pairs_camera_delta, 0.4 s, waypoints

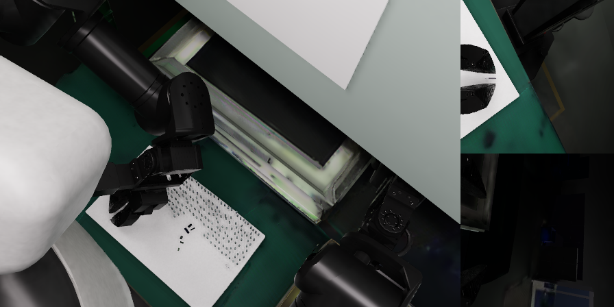R 331 -58 767, 53 -67 52, 84 50 -22, 92. L -234 124 947, -58 44 69, -30 -90 33, 13. Camera 975, 0 -35 -94

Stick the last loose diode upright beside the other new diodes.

L: position x=+0 y=+7 z=+18 rotation rx=+0.1 ry=+0.1 rz=+0.0 grip=+1
